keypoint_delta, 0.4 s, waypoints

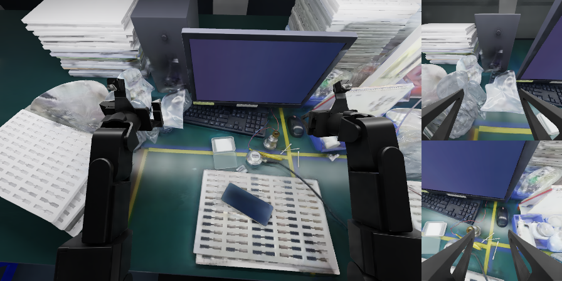R 313 418 316, -8 69 72, 100 1 10, 61. L -201 368 336, 3 33 94, 100 0 -3, 99. Base. Camera 606, 0 87 50, 100 1 0

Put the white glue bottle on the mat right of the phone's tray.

R603497527496557406503557424 L500500500500500500500500500 B500500500
